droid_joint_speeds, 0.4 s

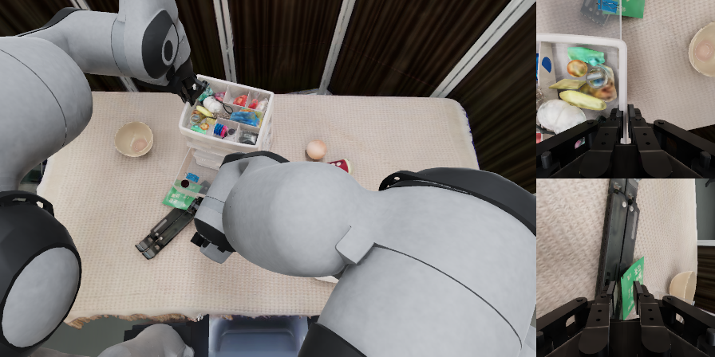R joints 33 15 14 -140 163 158 51, 347 147 72, 39 64 -67, 36 56 74, 20. L joints -10 15 0 -108 0 123 144, 607 142 224, 0 -1 -100, 33 94 0, 5. Camera 133 -35 842, 36 -2 -93, -5 -100 1

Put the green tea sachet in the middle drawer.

[0.22, 0.10, -0.20, 0.09, -0.01, -0.03, 0.06, 0.77, 0.00, 0.00, 0.00, 0.00, 0.00, 0.00, 0.00, 1.00]
